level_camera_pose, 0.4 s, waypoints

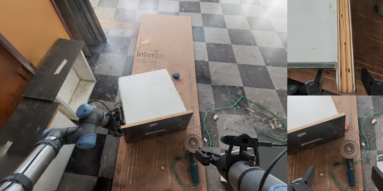R 247 548 83, 4 88 47, 99 1 -10, 88. L -121 874 262, 51 86 -2, 23 -15 -96, 61. Camera 1091, 0 87 50, 100 0 0
R562637271504588547599501490088 L470718316551586498523485404061

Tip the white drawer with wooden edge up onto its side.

L476719315552585501527485405060
